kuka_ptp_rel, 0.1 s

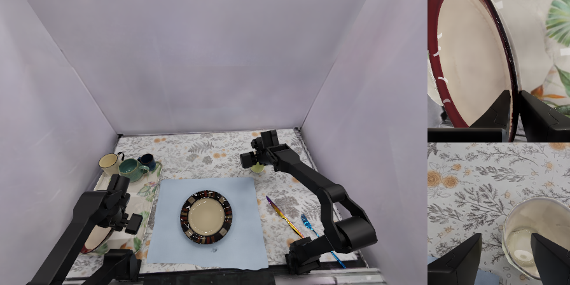R joints 13 89 62 -23 0 0, 404 -211 143, 63 14 -77, 23 -97 0, 39. L joints -3 55 44 -77 -21 8, 132 360 123, 6 35 -94, -17 -92 -35, 5. Camera -71 -13 797, 66 -1 -75, -3 -100 -2

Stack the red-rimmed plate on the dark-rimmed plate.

R: GRIP(39.6)
L: PTP_REL {A1 -0.73, A2 0.13, A3 1.13, A4 -1.28, A5 -0.03, A6 -0.77}
L: GRIP(0.0)
